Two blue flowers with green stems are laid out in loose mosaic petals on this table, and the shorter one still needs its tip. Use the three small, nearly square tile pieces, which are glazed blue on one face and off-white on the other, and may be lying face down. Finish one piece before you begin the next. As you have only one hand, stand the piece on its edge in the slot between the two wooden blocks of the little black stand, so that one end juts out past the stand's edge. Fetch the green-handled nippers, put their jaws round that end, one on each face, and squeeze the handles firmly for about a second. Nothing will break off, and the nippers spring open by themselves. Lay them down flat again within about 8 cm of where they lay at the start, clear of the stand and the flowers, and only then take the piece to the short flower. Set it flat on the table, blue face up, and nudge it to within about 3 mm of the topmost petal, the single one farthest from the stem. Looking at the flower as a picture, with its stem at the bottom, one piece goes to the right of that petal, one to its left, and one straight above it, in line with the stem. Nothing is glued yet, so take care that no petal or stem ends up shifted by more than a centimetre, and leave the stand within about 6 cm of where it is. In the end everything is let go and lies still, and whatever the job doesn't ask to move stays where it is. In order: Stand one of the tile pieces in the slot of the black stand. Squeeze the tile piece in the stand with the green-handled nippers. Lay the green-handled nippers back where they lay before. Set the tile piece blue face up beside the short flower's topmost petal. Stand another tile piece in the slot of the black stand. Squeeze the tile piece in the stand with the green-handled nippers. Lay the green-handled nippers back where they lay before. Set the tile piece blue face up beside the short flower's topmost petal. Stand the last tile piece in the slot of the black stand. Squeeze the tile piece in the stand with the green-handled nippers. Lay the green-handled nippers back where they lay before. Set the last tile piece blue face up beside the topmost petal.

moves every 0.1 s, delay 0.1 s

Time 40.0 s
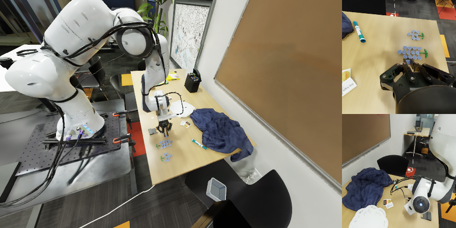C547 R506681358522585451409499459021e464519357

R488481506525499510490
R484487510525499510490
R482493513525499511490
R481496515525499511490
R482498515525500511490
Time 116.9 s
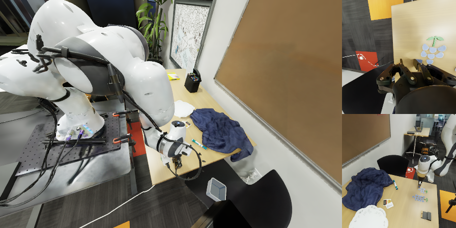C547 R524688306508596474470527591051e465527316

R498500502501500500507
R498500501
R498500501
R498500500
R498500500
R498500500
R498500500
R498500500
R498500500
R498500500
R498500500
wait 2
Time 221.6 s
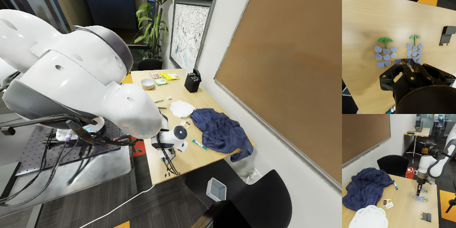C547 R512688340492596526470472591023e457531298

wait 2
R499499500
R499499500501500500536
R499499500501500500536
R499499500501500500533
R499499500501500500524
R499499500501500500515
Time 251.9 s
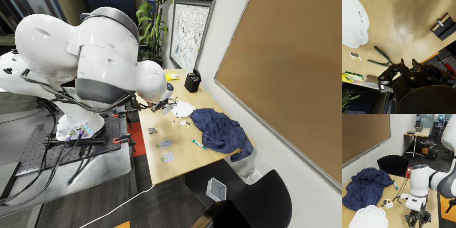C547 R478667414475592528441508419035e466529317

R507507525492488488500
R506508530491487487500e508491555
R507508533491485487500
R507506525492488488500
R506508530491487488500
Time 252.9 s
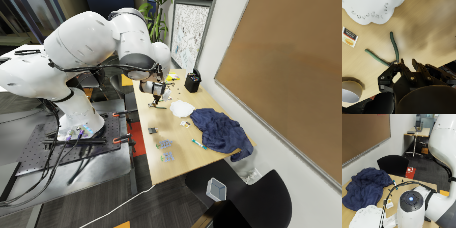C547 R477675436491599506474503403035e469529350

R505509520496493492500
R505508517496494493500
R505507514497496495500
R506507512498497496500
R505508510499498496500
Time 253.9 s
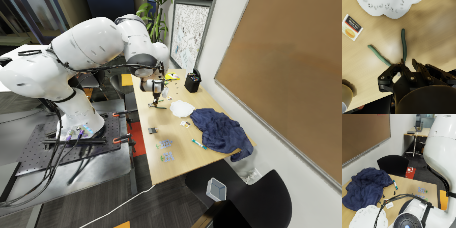C547 R477680443497600500484499401035e469533361

R504500504
R504500504
R503499504
R503500503
R501500502
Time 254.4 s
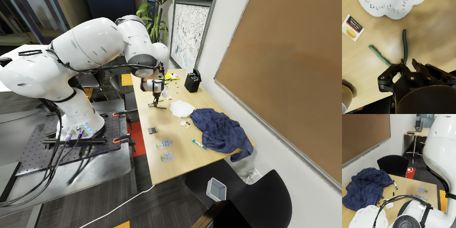C547 R477680444499600499485499401035e469534362

hold
hold
hold
hold
hold
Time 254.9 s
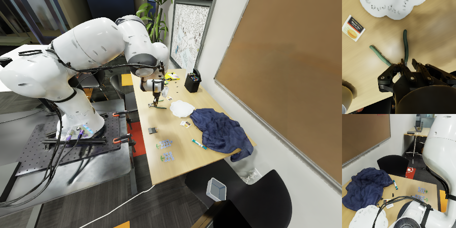C547 R478680444500600499484499401035e468534363

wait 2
R501503500
R501508501
R501512501
R500515502
R499513504
R499512504
R499512505
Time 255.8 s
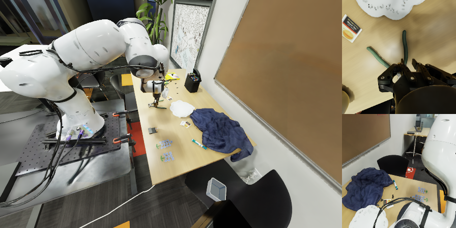C547 R478684444500600498485498401035e469536364

R499511504
R499511505
R499512505
R499511505
R498509505
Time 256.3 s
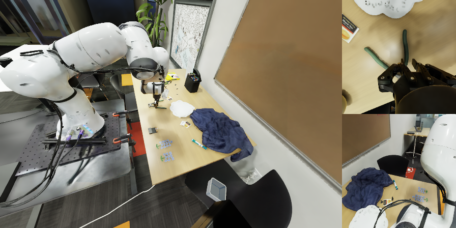C547 R478687443500600497485497401035e469538364

R498506505
R498504506
R499503506
R499503505
R499503504
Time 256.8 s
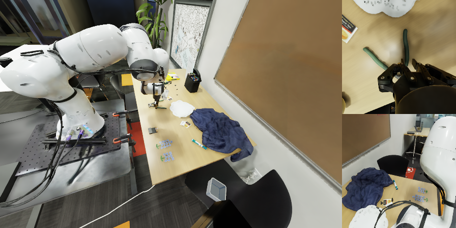C547 R478688444500600498484498401035e469539365

R499502503
R499501502
hold
hold
hold
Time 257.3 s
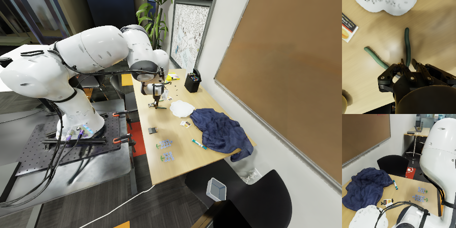C547 R478688445499600499484499401035e469540365

hold
R500499499500500500464
R500499499500500500464
R500499499500500500467
R500499499500500500476
R500499500500500500485
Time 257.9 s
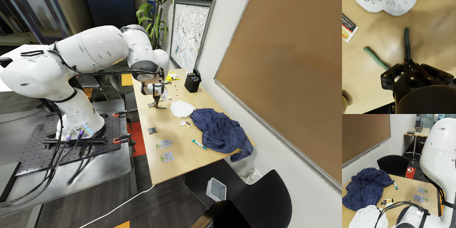C547 R478688445499600499484499401015e469540365

R500499500500500500485
R500499500500500500485
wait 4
R500492500
R500485500
R501477499
R501470498
R506468483
R509469468499499501490
R513475454
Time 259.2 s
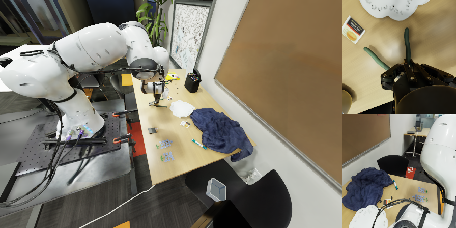C547 R481683444501600500484501401015e469537362

R514480447499498502490
R512484449499497502490
R512487451500496502490
R512489452500496501490
R513490452500496501490
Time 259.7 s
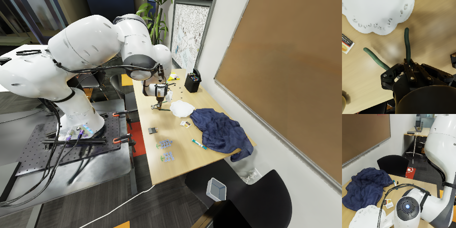C547 R488681427500600500485500401015e470532351

R514490451500496500490
R515489451500496500490
R515489452500496500490
R515489452500496500490
R515489452500496500490
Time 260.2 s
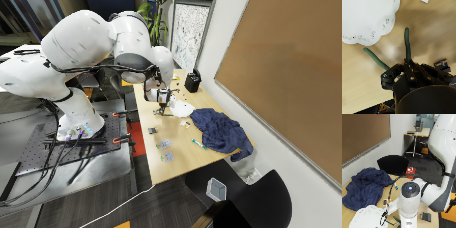C547 R496681411500600499486499401015e470529340

R515490452500495500490
R515490452500495500490
R515490453500496501490
R514490454500496501490
R513491455501496501490
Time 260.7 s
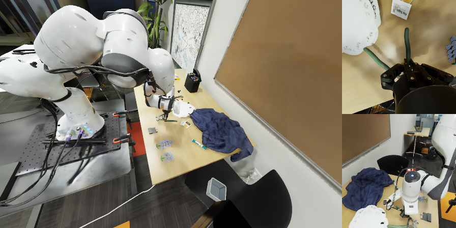C547 R505680393501600499489499401015e469527330

R511492459501497501490
R509492465501497501490
R504492475501497502490
R503494481501498502490
R502496485
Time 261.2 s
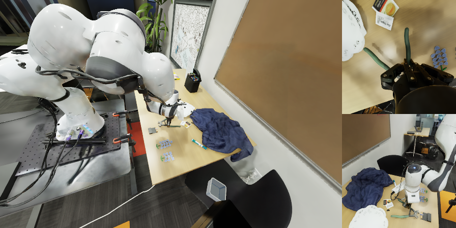C547 R510681380501600499491499400015e467527323

R502497487
R503498488
R503498490500498501490
R502500493
R501502497
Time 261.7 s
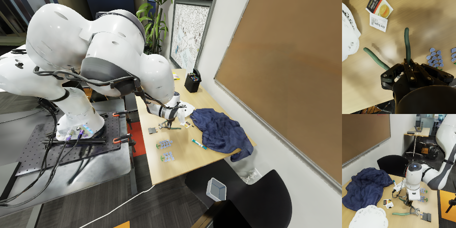C547 R511681377501600498492498400015e467527321

R500505499
R500506500
R500506501
R501504502
R501503503
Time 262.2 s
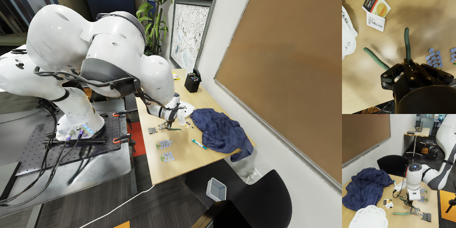C547 R511683376500600498491498400015e467528321

R502502503
R502501503
R501501502
hold
hold
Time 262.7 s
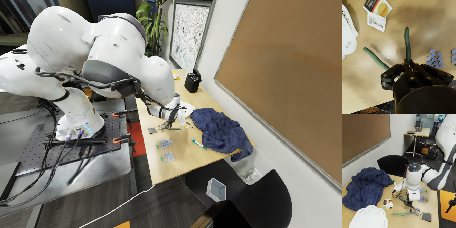C547 R511683376500600499493499400015e467528321

hold
hold
hold
hold
R499502500
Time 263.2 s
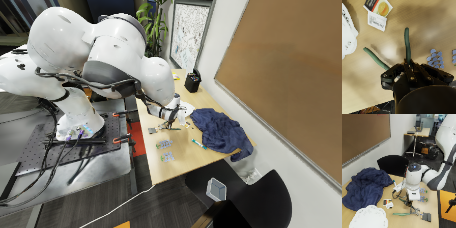C547 R511683376500600499493499400015e467529321

R499505500
R498507499500499500490
R498509499
R499510499
R499510499
R500510499
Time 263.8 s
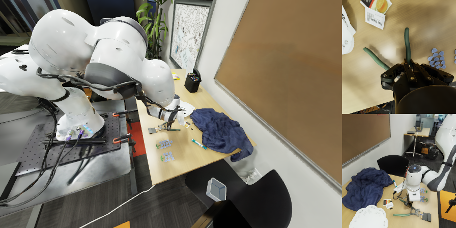C547 R510686376499600499493499400015e468530321

R500509499
R501507500
R501504500
R502502500
R502501499
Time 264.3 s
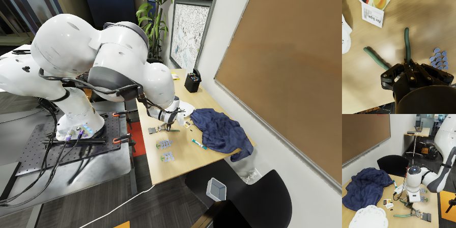C547 R510688376498600500493499400015e468532322

R502501499
R502501499
hold
hold
hold
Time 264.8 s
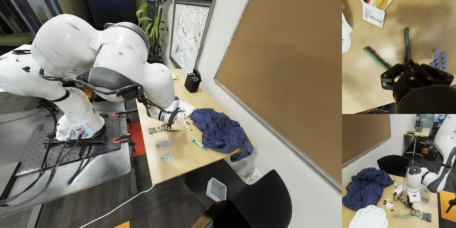C547 R510688376499600499495499400015e468532322

R500500500500501500521
R500500500500500500521
R500500500500500500521
R499500499500500500513
R498500499500500500505
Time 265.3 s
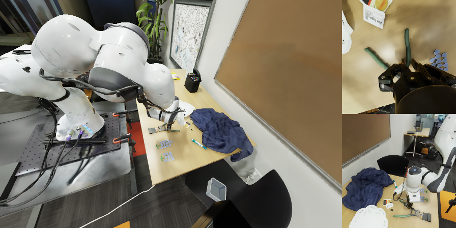C547 R511688376500600499495499400036e468532321

R498500499
R498500499
R498500499
R498500499
R498500499
R498500499
R498500499
R498494499
R498487499
R498481500500497501500
R497475500500495500500
R489478504500487501500
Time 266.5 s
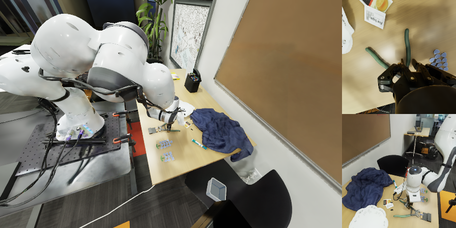C547 R511686377501600500495500400036e468531321

R481484506499480501500
R474490509499475501540
R472494511498472501540
R480494508498479500540
R484497507498482500540
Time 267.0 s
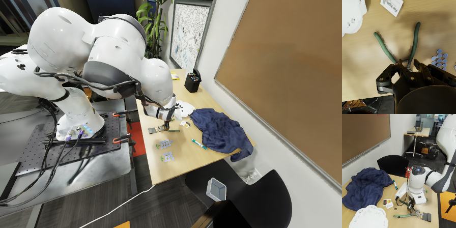C547 R503684380499600501520501402056e467529321

R488499506498483500531
R491499504498486500523
R495503502499490500515
R499505500499494500506
R501506499499496500500
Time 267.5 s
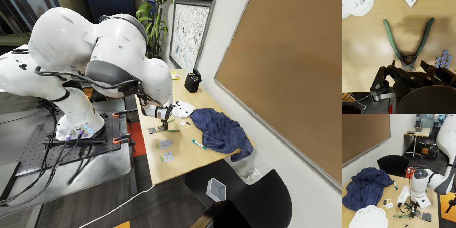C547 R499685382500600500532501405087e468529322

R503508500499496500500
R505510502499497500500
R506509503499497500500
R509510504499497499500
R510511504499497499500
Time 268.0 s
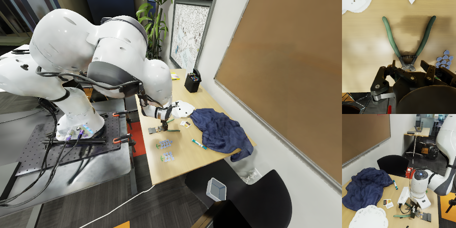C547 R499687382499600500533500405087e468530323

R509509503
R508508502
R507506502
R507505502
R506504502
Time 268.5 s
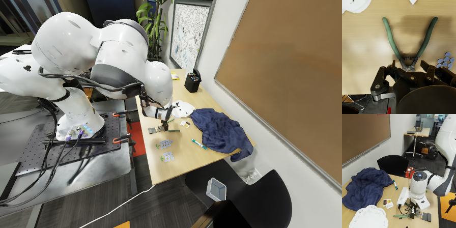C547 R500688382500600500533500406087e469531324

R506504502
R505504501
R503503501
R502502500
hold
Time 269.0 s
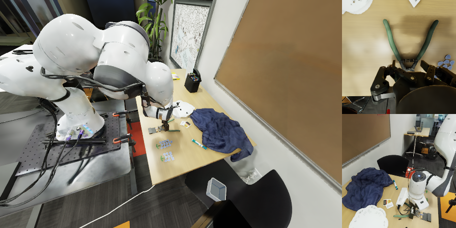C547 R502689383501600499535499406087e469532324

hold
hold
R499499499
R499499499
R499499499
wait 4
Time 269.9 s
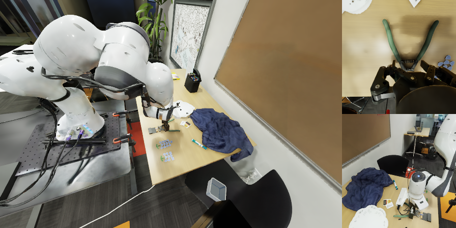C547 R502689383500600499535499406087e469533325

hold
hold
hold
R498499500500500500460
R498499500500500500460
R497499499500500500460
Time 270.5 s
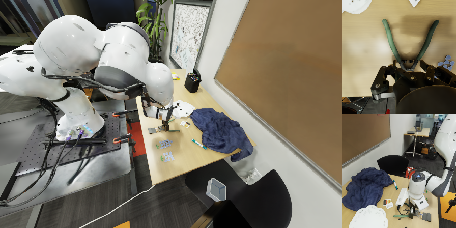C547 R502689383500600499535499406076e469532325

R497499500501500500460
R495502504502500501460
R493503507503500501460
R492505508503500501460
R492506509503499501460
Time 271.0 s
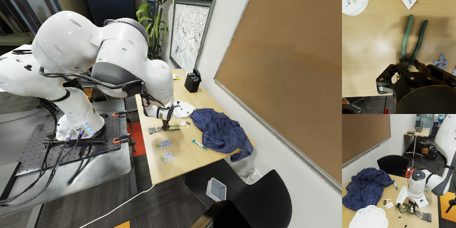C547 R503688380501600497534497406047e469531324

R492506509503499501460
R492506509503499501460
R492506509503499501490
R492506509503499501490
R492506509503499501490
R492506509503499501490
R492506509503499501490
R492506509503499501490
R492506509503499501490
R492506509503499501490
R492506509503499501490
R492506509503499501490
R492506509503499501490
R492506509503499501490
R492506509503499501490
R492506509503499501490
R492506509503499501490
R492506509503499501490
R492506509503499501490
R492506509503499501490
R492506509503499501514
R492506509503499501511
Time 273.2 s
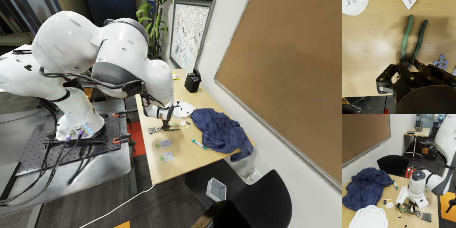C547 R503688380501600497534497406047e469531324

R492506509503499501522
R494505507502500501516
R499502503501500500519
R505498499500500499511
R506490498500500499510
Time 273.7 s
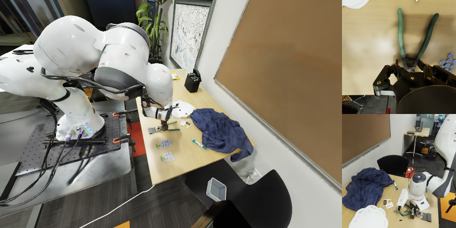C547 R499690383499600500535500406078e469533324

R506484497
R507477496500503499500
R507471494499506499500
R511471487499513499500
R513473482498518500500
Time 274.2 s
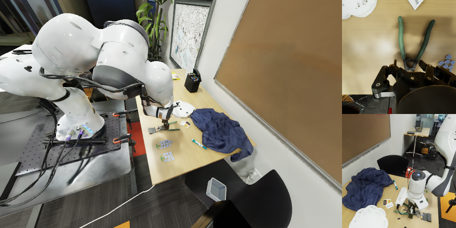C547 R502686385500600501532501405079e468531323

R510479482498516500500
R510484482498516500460
R508487484498515501460
R508489485498515501460
R509489486498514501469
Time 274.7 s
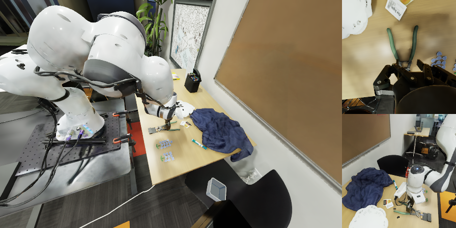C547 R507682381500600502515502401058e467528321

R508490488497511500478
R508494489497509500487
R508497490497508500500
R508499490497508500500
R509501489497508500500
